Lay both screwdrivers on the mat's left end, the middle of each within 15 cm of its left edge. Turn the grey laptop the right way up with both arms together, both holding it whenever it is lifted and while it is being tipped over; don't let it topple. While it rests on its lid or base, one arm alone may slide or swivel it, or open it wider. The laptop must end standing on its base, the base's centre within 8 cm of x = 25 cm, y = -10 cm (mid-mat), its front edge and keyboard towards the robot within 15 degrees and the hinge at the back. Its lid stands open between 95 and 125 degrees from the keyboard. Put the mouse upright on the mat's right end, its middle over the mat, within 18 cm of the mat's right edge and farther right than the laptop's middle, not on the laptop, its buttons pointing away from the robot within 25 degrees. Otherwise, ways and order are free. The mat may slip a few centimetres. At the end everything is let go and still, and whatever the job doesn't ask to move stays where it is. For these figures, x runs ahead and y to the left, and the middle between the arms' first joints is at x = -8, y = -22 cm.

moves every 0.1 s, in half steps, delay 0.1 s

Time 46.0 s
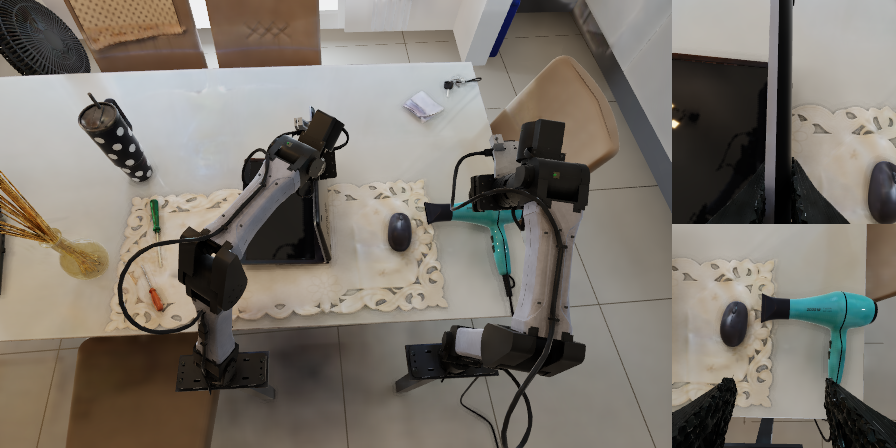C563 R580674356497590544600500506060 L491697388507583555600493497013

L490464441503578500490
L494466439503578498490
L499466435504580495490
L501466436504580495490
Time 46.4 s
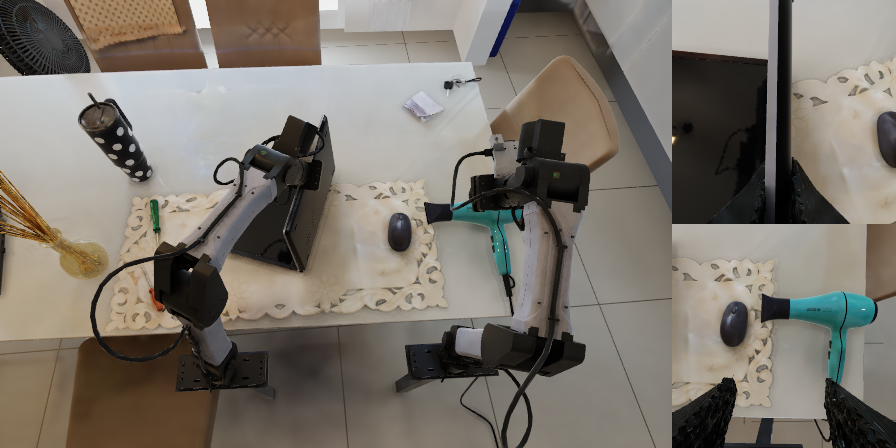C563 R580674356497590544600500506060 L487697381523584548595492469013

L503468434505580494490
L505468433505580494490
L504470429504582492490
L503470427504582492490
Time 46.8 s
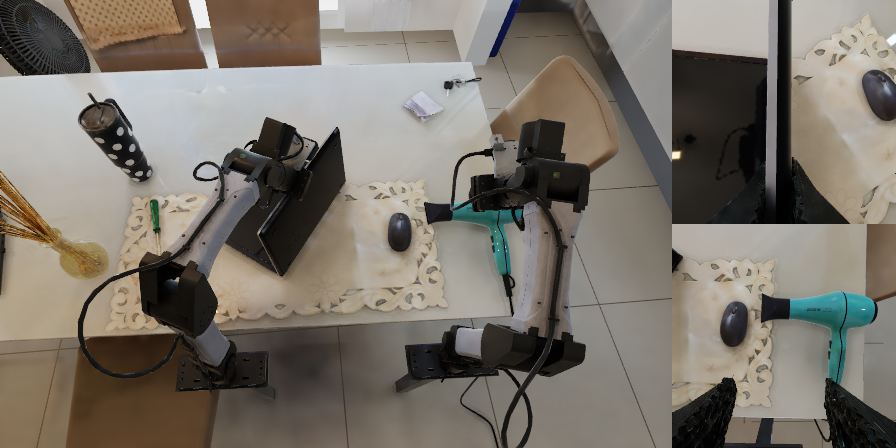C563 R580674356497590544600500506060 L485697376537584539582489444013

L503470424504582492490
L502470423504582492490
L501472424504582492490
L500500500500500500490
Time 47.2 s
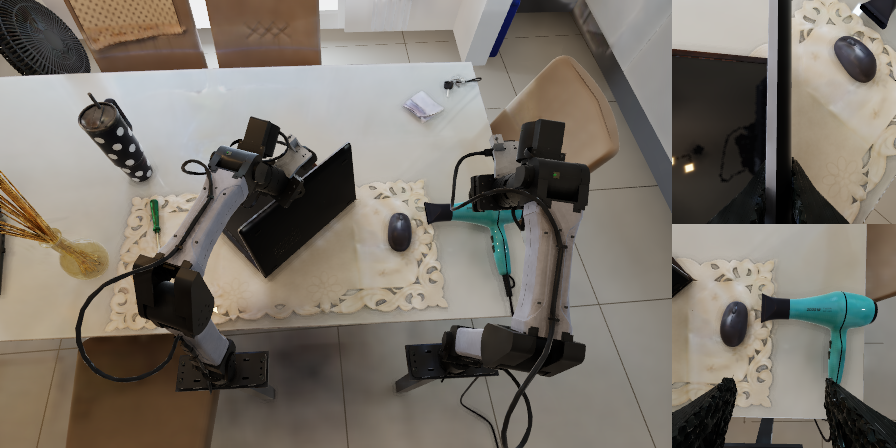C563 R580674356497590544600500506060 L484697371546584528569487429013

L500500500500500500490
L501500512499486498490
L499498513502490499490
L501498512503492500490
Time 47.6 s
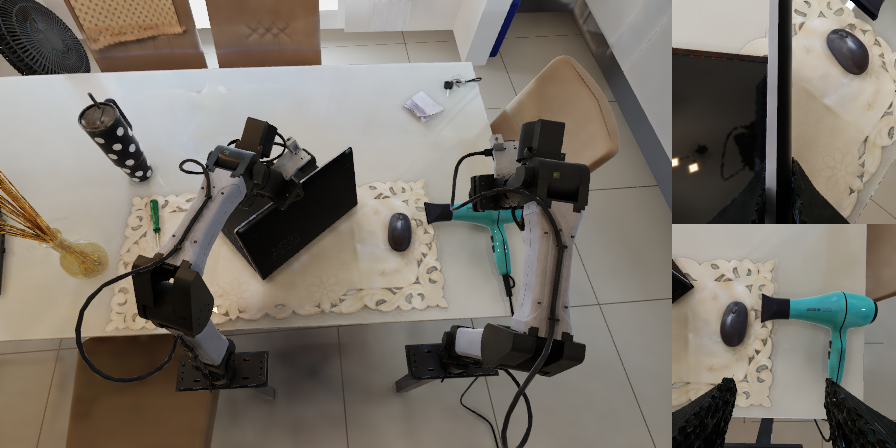C563 R580674356497590544600500506060 L483697369547585525567485427013

L500500507503496500490
L500500503503500500490
L500500500500502500490
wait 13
L502484474497520492490
L502468447491538484490
L500470434494558485490
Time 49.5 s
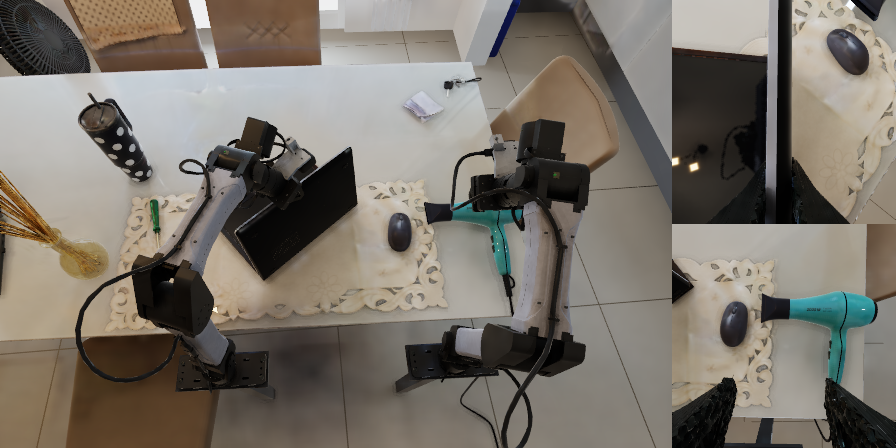C563 R580674356497590544600500506060 L483697368548584523564484425013

L498470428495570486490
L505470433504576488490
L510472442511578488490
L513478449515578487490
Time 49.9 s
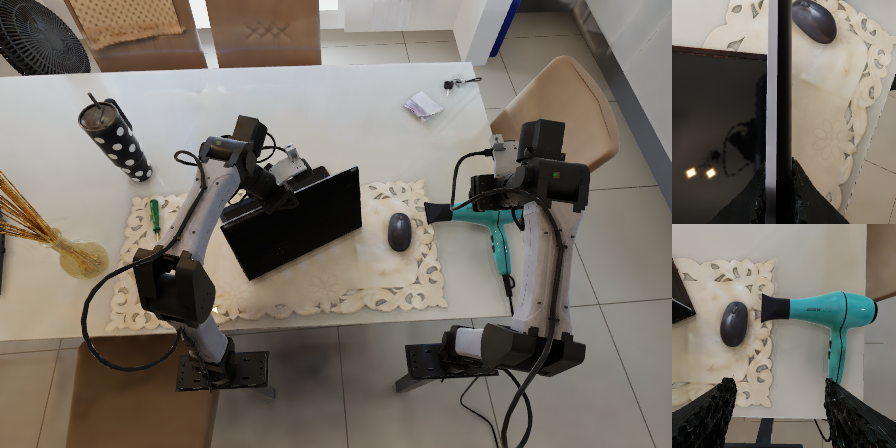C563 R580674356497590544600500506060 L481698361553585504538481410013

L512486458520576486490
R472506505501478504500 L513490466519566485490
R444512510500458507500 L513494474517558486490
R409522513502430513500 L514494488517544486490
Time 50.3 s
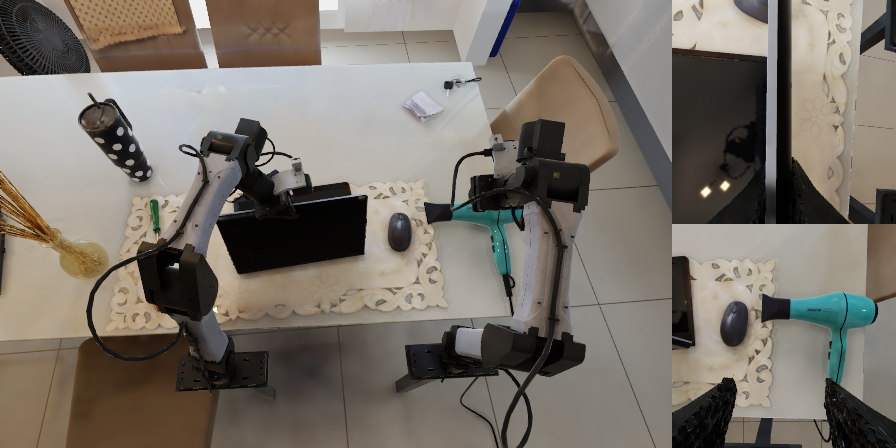C563 R578674356495589544599500511060 L481698354554584490511481402013

R387530516503408518500 L512494499516536489490
R377536520505398521500 L503494508503508490490
R372536526508392526500 L494494512491484494490
R366536525516388530500 L495494513493482493490
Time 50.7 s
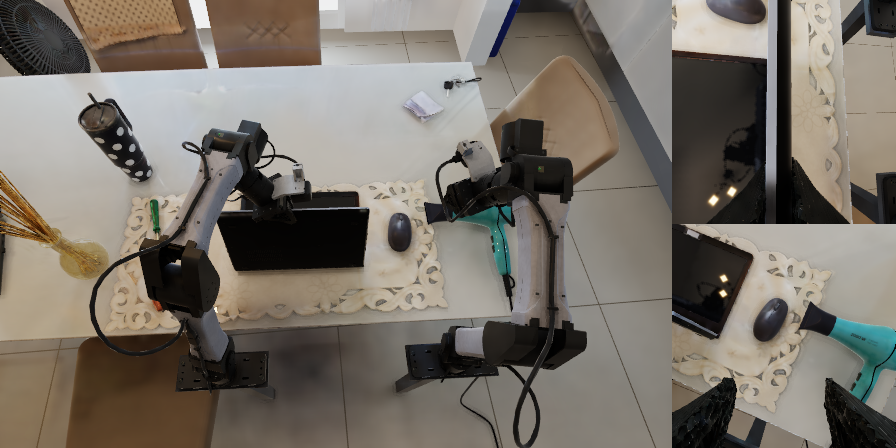C563 R563679357470588536585508553060 L480698352554583485502481402013

R362536523521388534500 L498494514494482495490
R366534518526392538500 L498494514494484495490
R369532516529398541500 L496494512494484495490
R383532511527412542500 L498494514494484495490
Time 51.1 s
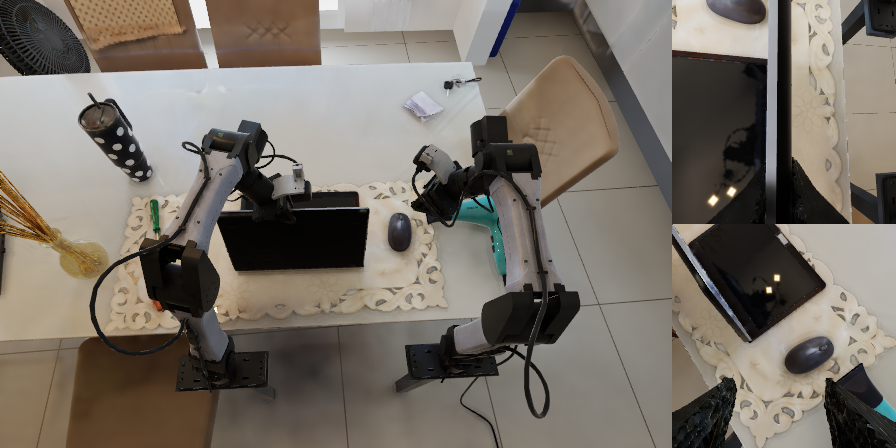C563 R545686361443580518546512588060 L480698352554583485503481402013

R393532507523422540500 L498494514494484495490
R408530501515440531500 L496494512494484495490
R418528498508452526500 L498494511495486496490
R445516495502470520500 L500494507495490496490
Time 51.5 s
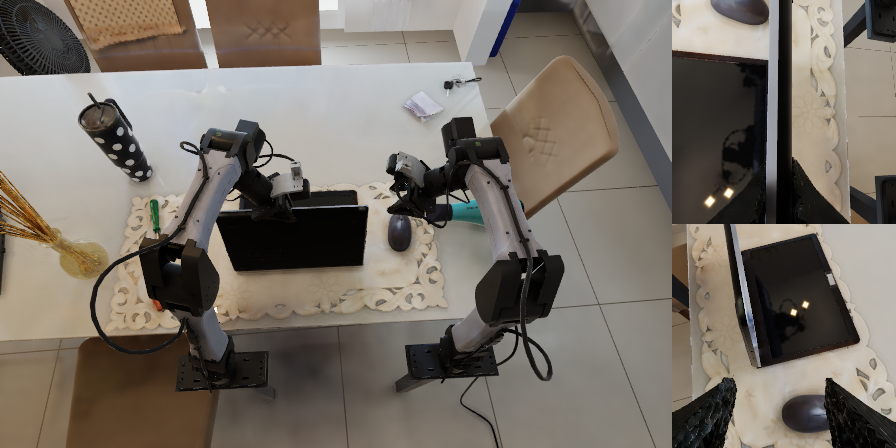C563 R532692362430572504514508599060 L479698354555582486507479402013

R465508492499482516500 L504494502498494497490
R480500492496490512500 L506494498
R484500491495494511500 L505494497
R484502491495494511500 L507494495
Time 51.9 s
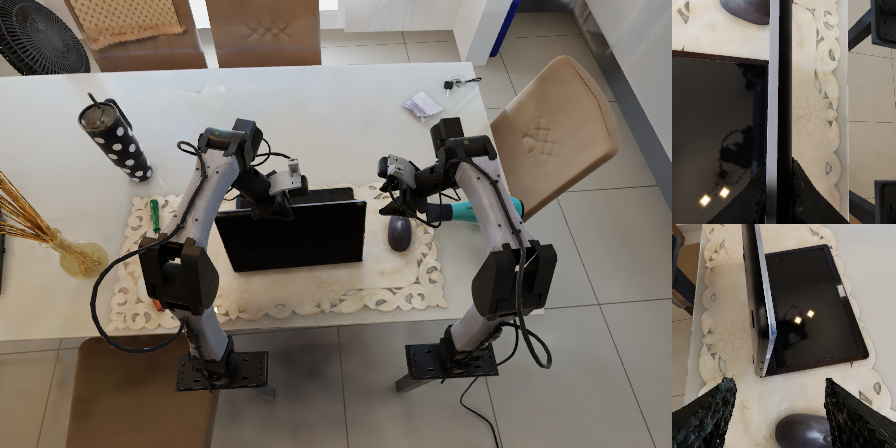C563 R529692363428570501508507599060 L479698355556582487509478403013

R484502491495494511500 L507494495
R487504492494496509500 L505494494
R490504492493496505500 L505494494
R495502496 L505494494
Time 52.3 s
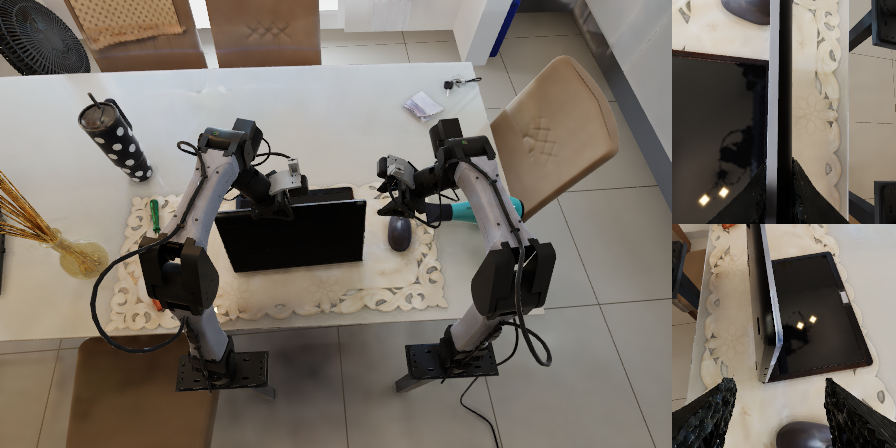C563 R528693362426567499506508599060 L479698355556582487510478403013

L505494494
L505494494
R502496496 L505494494
R500496497 L504494495
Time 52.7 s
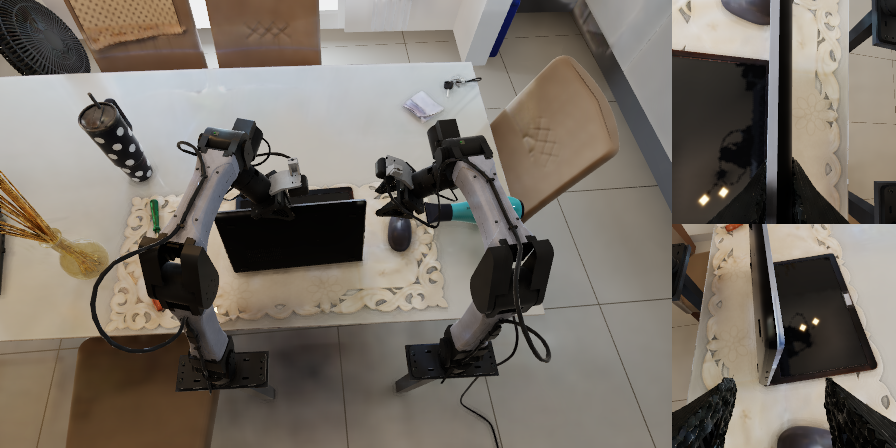C563 R527693362425566498505509599060 L479698355556582487510478403013

R500496497 L504494495
R502496496 L504494495
R502496499 L504494495
L504494495
L504494495
L504496495
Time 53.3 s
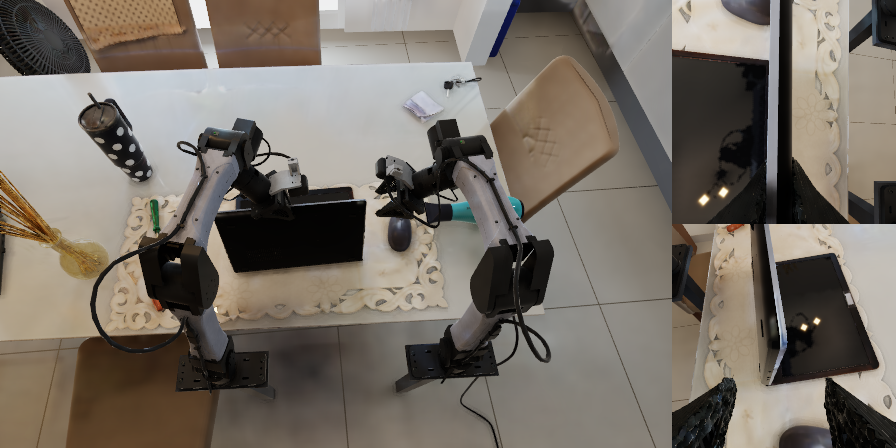C563 R527693362425566497505510599060 L479698355556582487510478403013

L504496495
L502496496
L502496496
L502496496
L502496496
L502496496
L502496496
L502496496
L502496496
L502496496
L502496496
L500496497
R489508495494492502495 L500496497
R479516490487482502495 L502496496
R458522485482474503492 L502496496
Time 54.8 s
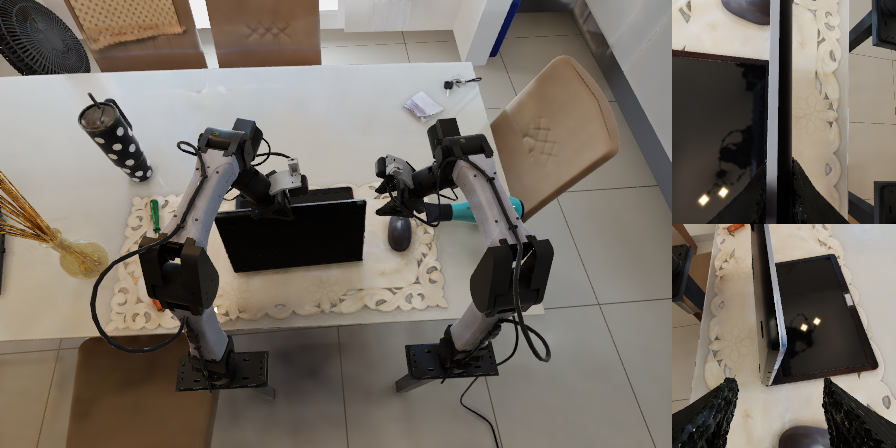C563 R526693362426567495503511599056 L479698355556582487510478403013

R443526479479472505492 L502496496
R443518474483480507492 L500496497
R447506476490488507492 L500496497
R464498484495496506492 L500496497
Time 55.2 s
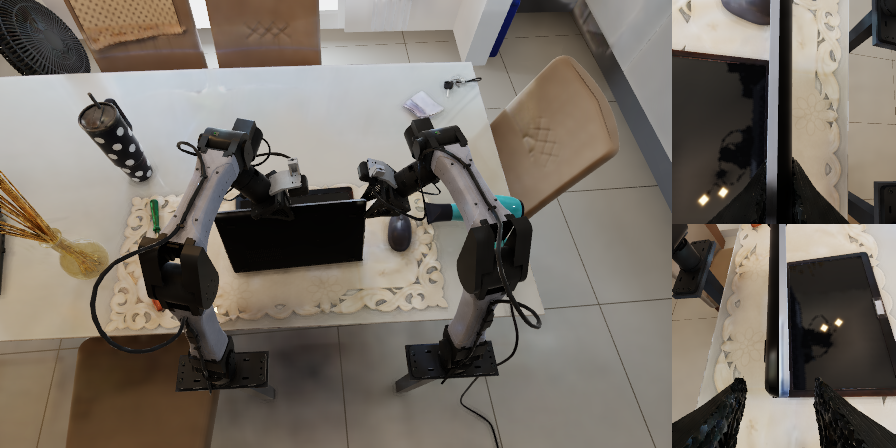C563 R518697360428566480490518598044 L479698355556582487510478403013

R475496493495500506492 L502496496
R486496500497504507492 L503496498
R490496502497504507492
R490498502497504507492
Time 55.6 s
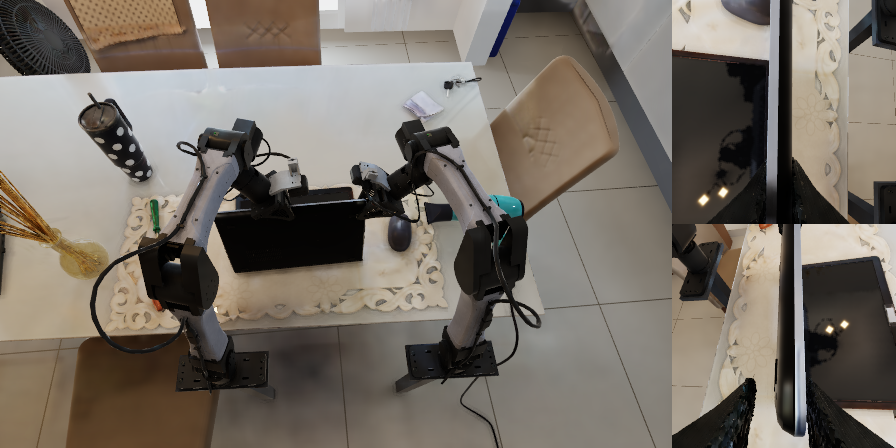C563 R516697359428566479489519598032 L479698355556582487510478403013

R491498501497502507492
R491498501497502507492
R491498501497502507492
R493498500499502506492
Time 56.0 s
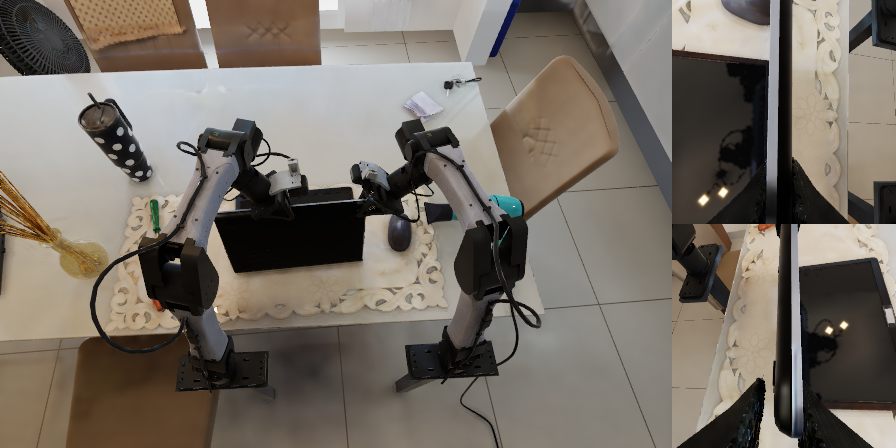C563 R515697359427565479490519598020 L479698355556582487510478403013

R494502499498500504492
R497502495498500501493
R498500494497500500494
R498500494498500501495
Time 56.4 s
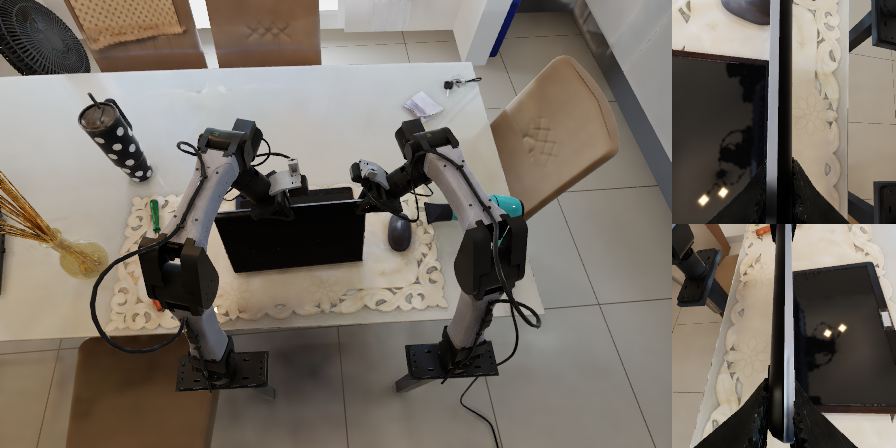C563 R515697360426564480491520598014 L479698355556582487510478403013

R498500494500498500495
R499500496500498500506
hold
hold
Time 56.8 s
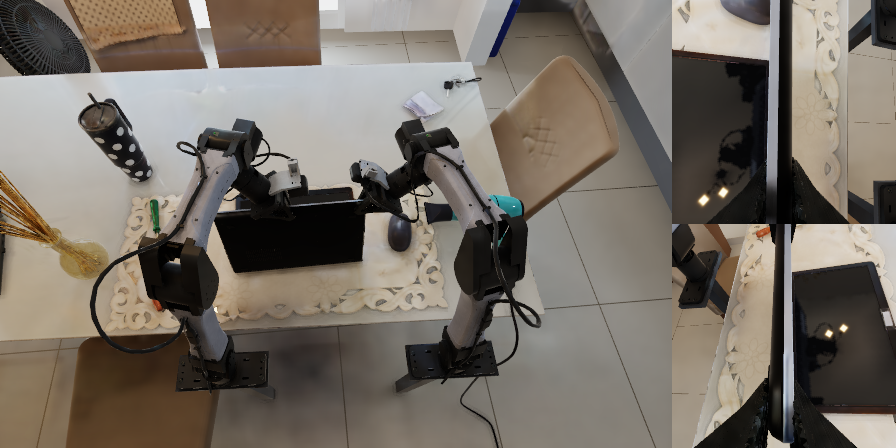C563 R515697359426564480491520597014 L479698354556582487510478403013

hold
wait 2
R502488489503498500490 L500484493503498500490
R503474481506500498490 L499470484507498503490
R504456471510498500490 L500452476511498502490
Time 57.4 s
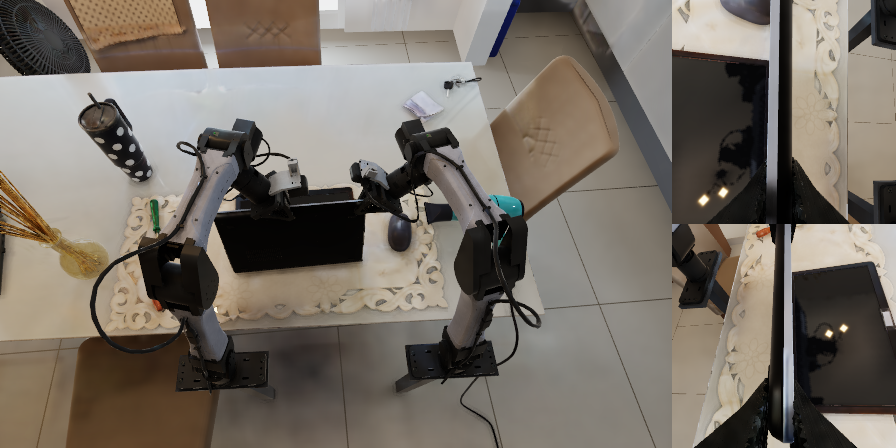C563 R515697359426564480491521597013 L479698354556582487510478403013

R504438468516498501490 L502436472518498502490
R505432472520498501490 L503430476523498501490
R505434479523498501490 L506430484527498501490
R504452492520500501490 L505448497524500500490
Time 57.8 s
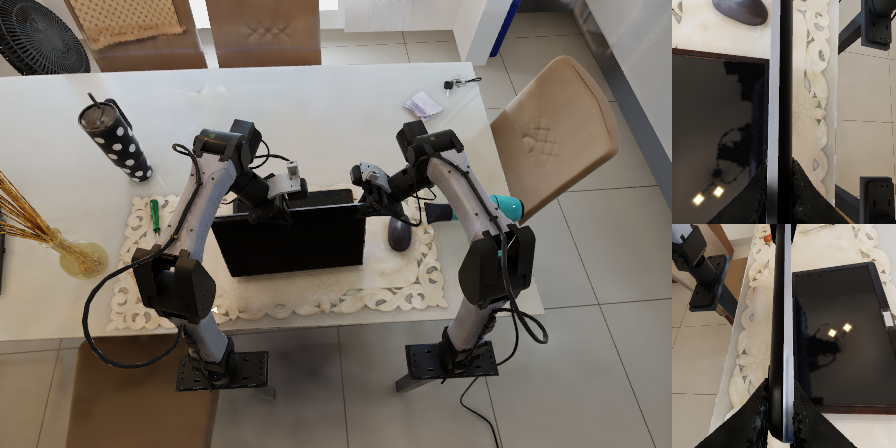C563 R515691353425564480490519598013 L479691348555583488511479403013

R504466502518500502490 L506464508523500498490
R505474511517500500490 L505472518522500497490
R505476514517500500490 L505474521523500498490
R505476514517500500490 L505474521523500498490
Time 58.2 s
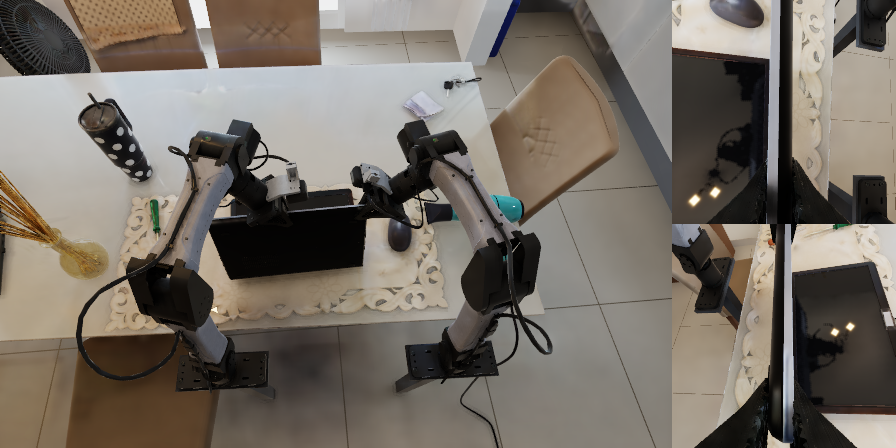C563 R515689352425564480490519598013 L479690347555583488511479403013

R505476514517500500490 L505474521523500498490
R505476514517500500490 L505474521522500497490
R505480514516502501490 L505478521520502498490
R505486511513502501490 L505484521516502499490
R503494508507502500490 L504490519512502499490
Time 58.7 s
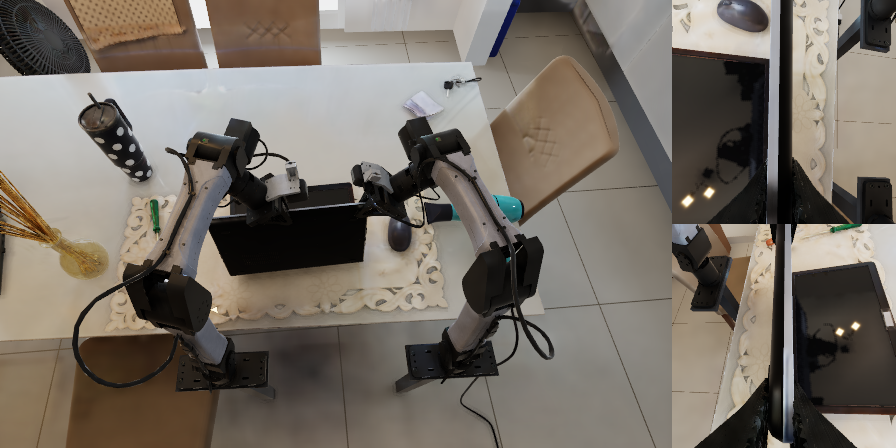C563 R515687352426565483489514598013 L479688347555583492511484402013

R501498509 L503492518509502499490
R501500509 L501496516507500500490
R500502507 L502498513506500498490
R502504506 L502500510
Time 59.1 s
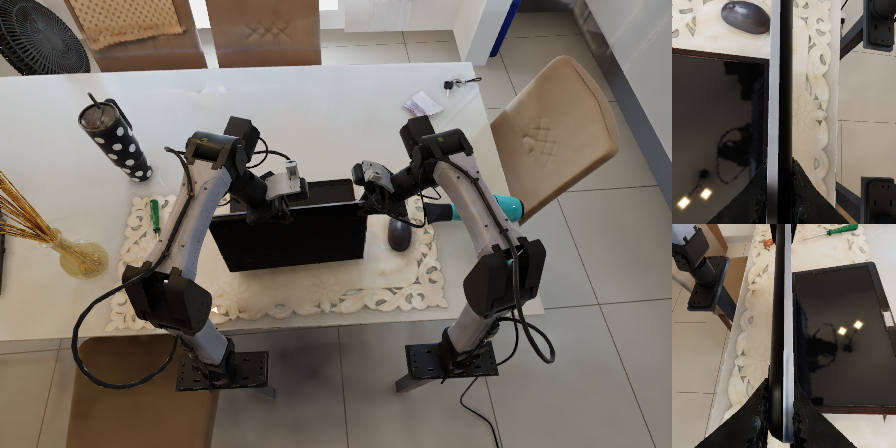C563 R515686353425565484489512599013 L479687348554584494511486402013

R502504503 L502500510
R502504503 L502500510
L503500508
L503500508
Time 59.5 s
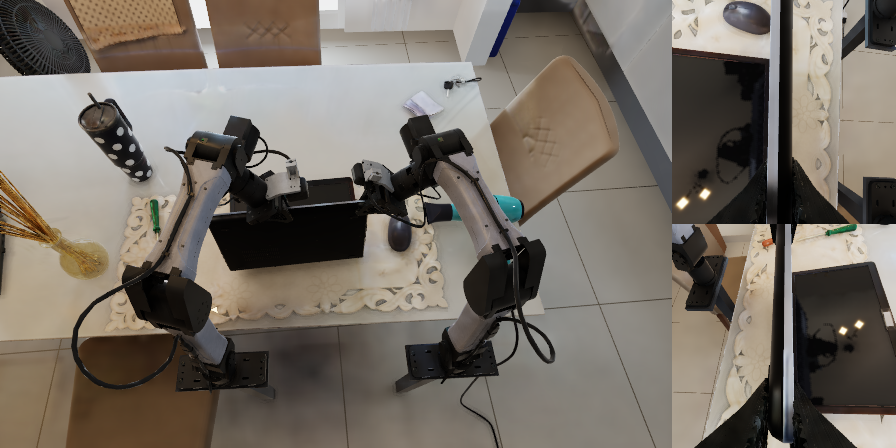C563 R515686353425565485489511599013 L479687348554584495511487401013

L502500506
L502500506
L503500505
L505500504
L504500502
L502500503
L502500503
L504500502
L504500502
L504500502
L504500502
R499500506517500500490 L506496513522500500490
R498498511536502502490 L506494523541498503490
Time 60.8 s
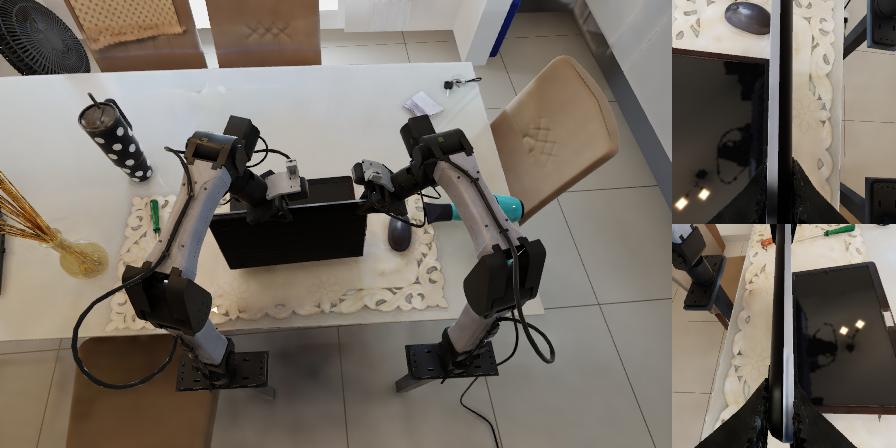C563 R515686354425565486490510599013 L479687349554584496511488401013

R500496517553502502490 L504490527558500503490
R497488519563502500490 L503482525568500503490
R490486538568502499490 L495476542574500504490
R485486562572504498490 L490474563578500507490
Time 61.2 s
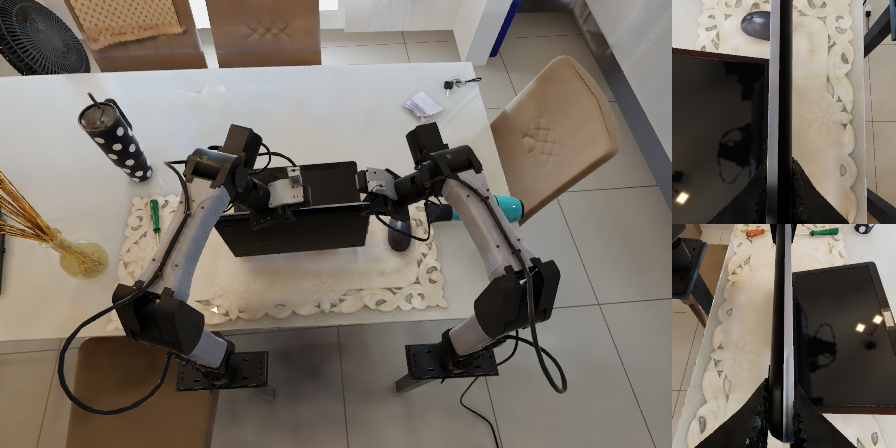C563 R516686353425566501492489599013 L481688349555583512509509401013

R485488584577506498490 L489474586582500506490
R487486600584508495490 L491472602588502507490
R485480608591512495490 L492466611595502507490
R485470615599514494490 L491454616602502507490
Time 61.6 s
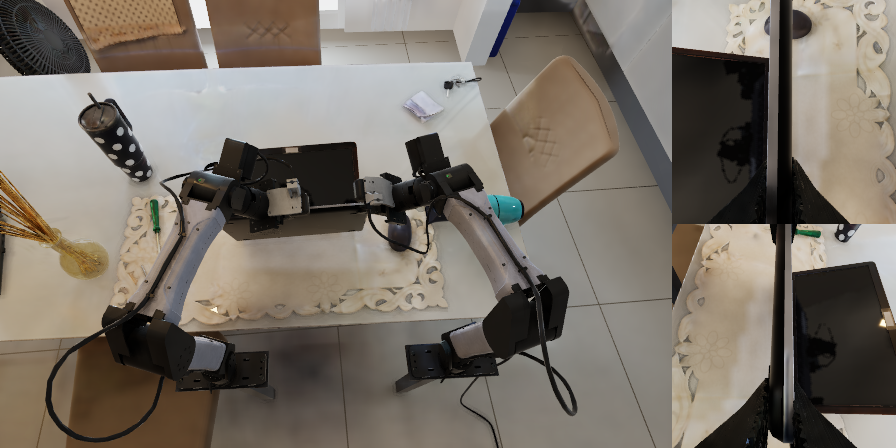C563 R515690357426565515493470595013 L480692354554580528507528404013

R483462619604516495490 L489444617609502506490
R482450625609516495490 L489430620614502506490
R484450621610516496490 L488430616613500504490
R488450618610518496490 L490428612613500504490
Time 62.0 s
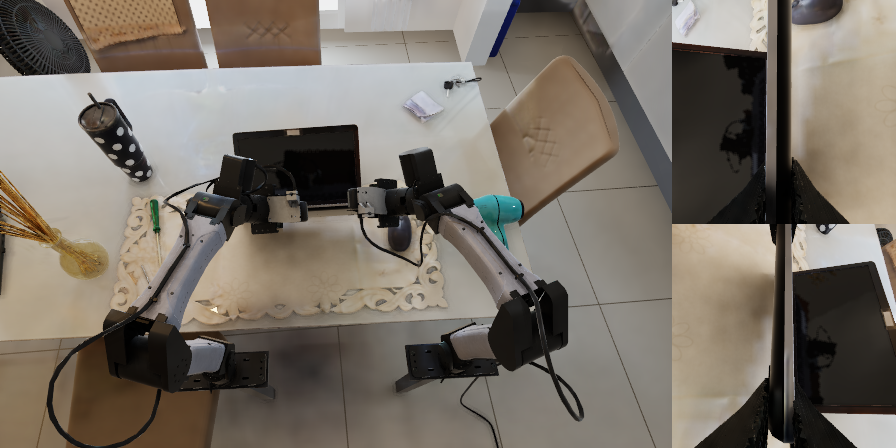C563 R513697362428563531495451587013 L478701361553573543505548412013

R491452606608518498490 L493430595611500505490
R495452594605518497490 L495434584608498505490
R498458574597518496490 L498440563601498505490
R502460559591520495490 L500448549593498503490
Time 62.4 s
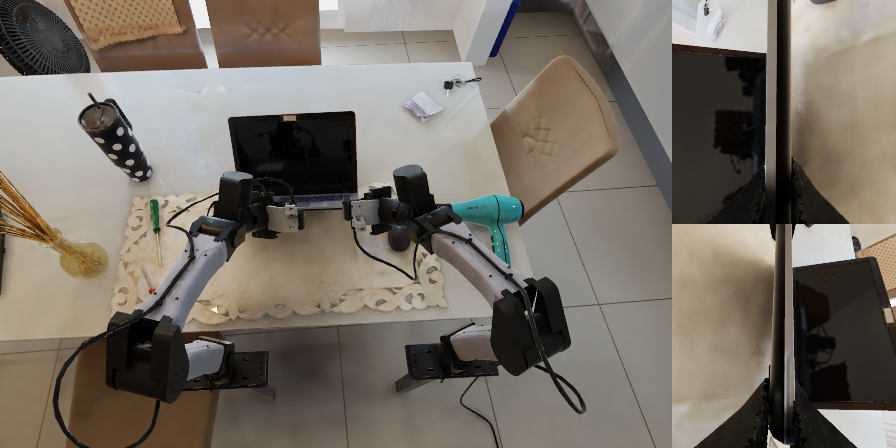C563 R512705366429555545496434575013 L476708365552563558504566425013

R505470543580518495490 L502460530581498504490
R509482530570518495490 L504474517570496502490
R509494520558518496490 L507488507559496500490
R511506512548518496490 L506504498549494500490
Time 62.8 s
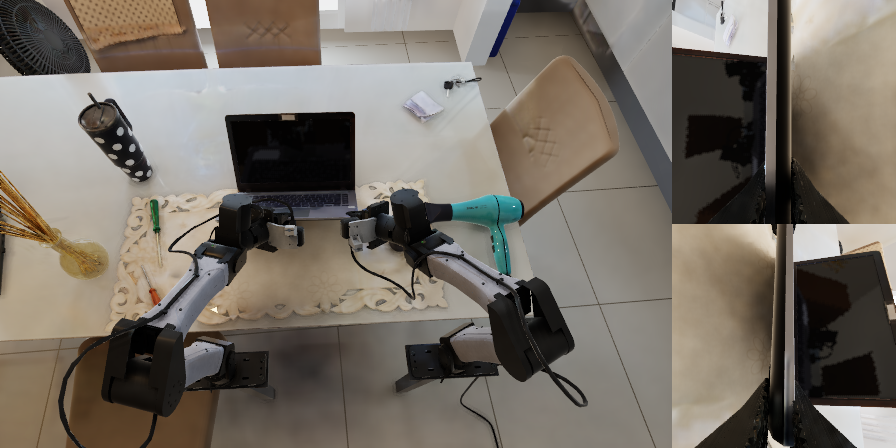C563 R512713363430548553497424565013 L476715362553554565502576435013

R507512507543516495490 L505512494542494500490
R506518501535514495490 L505522489534492500490
R507530495527510493490 L503534483527492501490
R508544490519506489490 L501548477518492502490
